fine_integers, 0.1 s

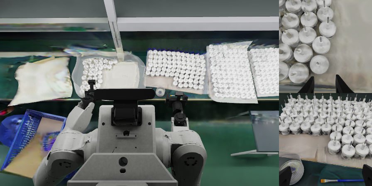R 365 -270 125, 91 -1 -42, -1 -100 0, 89. L 398 253 95, 63 -1 -77, -1 -100 1, 26. Camera -31 -48 1257, 34 1 -94, -1 -100 -1
36462,-27014,12464,26356,-176,16935,8884,39821,25289,9462,29509,-42,10549,2640

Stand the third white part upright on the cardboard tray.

36461,-27014,12461,26357,-176,16933,8884,41256,25845,7792,29547,-118,10663,2637
